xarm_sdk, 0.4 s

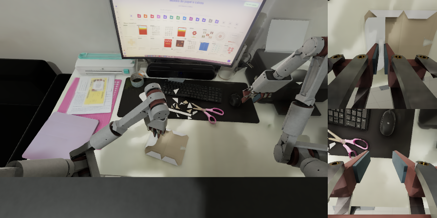R 516 -379 168, 18 -1 -98, 0 -100 1, 41. L 394 28 70, 0 0 -100, -33 -94 0, 9. Base. Head 0 58. Camera 117 -1 729, 53 0 -85, 0 -100 0
right.set_servo_cartesian([516.4, -379.4, 167.8, 179.6, -10.2, -0.2])
right.set_gripper_position(441)
left.set_servo_cartesian([393.8, 27.9, 70.3, 179.9, -0.2, -19.4])
left.set_gripper_position(95)
base.move(0.0, 0.0, 0.0)
head.move(0.0, 58.0)

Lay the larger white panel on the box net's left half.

right.set_servo_cartesian([516.6, -379.4, 168.0, 179.7, -10.3, -0.1])
right.set_gripper_position(428)
left.set_servo_cartesian([382.9, -0.3, 37.9, 179.9, -0.3, -19.4])
left.set_gripper_position(83)
base.move(-0.1, 0.0, 0.0)
